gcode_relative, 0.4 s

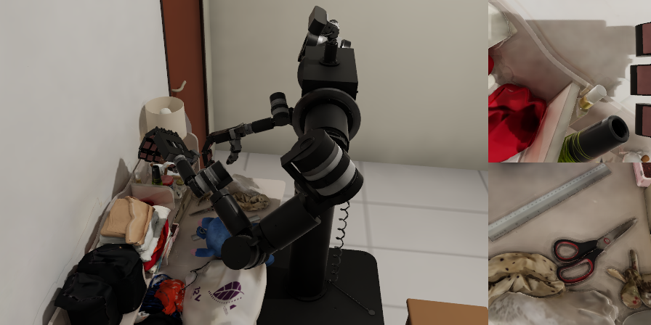R 389 -96 240, 42 88 -24, 53 -45 -72, 80, tips -30 89 163, -7 173 196, -12 197 173, -8 218 144. L 597 78 338, -3 -76 -65, -97 19 -18, 57, tips -23 -98 158, -24 -156 169, -32 -177 144, -31 -196 117. Camera 78 1552 1392, 11 -82 -56, -99 -14 0

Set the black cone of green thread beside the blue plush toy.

T1 G91 G1 X0.6 Y-0.5 Z0.5 A0.0 B0.0 C0.0 S79.8
T2 G91 G1 X18.0 Y-26.8 Z-4.8 A-1.5 B3.7 C-1.4 S56.1
